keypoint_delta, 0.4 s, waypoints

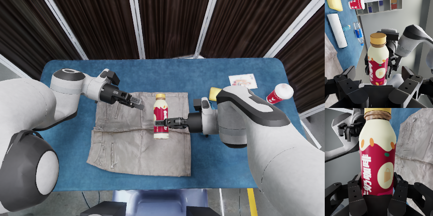R -1 650 170, -96 26 2, 26 95 14, 51. L -79 638 245, 94 4 -33, 0 -99 -13, 85. Camera 861, 1 94 34, 100 -1 0

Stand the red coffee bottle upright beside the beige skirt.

R502499499511536507489460497 L582502469499499500500499499
